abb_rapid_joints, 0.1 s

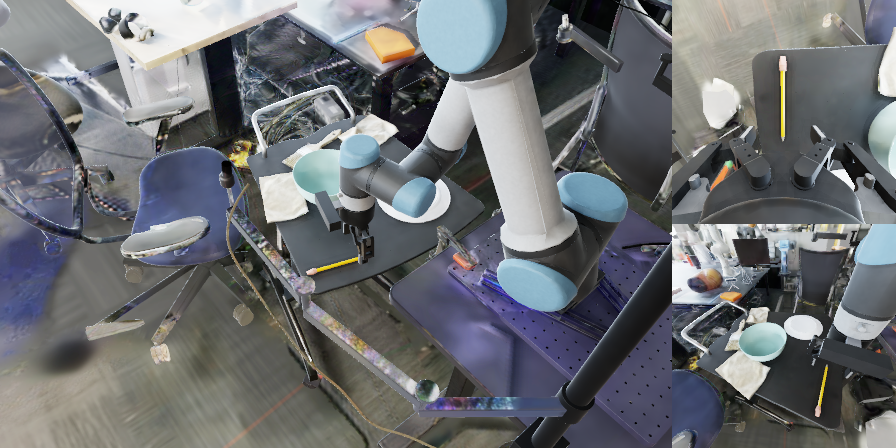R joints -168 -61 139 -168 -90 -60, 354 210 56, 0 0 -100, 95 -32 1, 85. Camera -234 740 1036, 51 -41 -75, -63 -78 0
MoveAbsJ [-168.2,-60.6,138.8,-168.3,-90.2,-59.8], vmax, fine, tool0;
g_MoveTo 84.9;

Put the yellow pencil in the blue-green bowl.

MoveAbsJ [-167.2,-58.6,137.6,-169.0,-90.2,-58.7], vmax, fine, tool0;
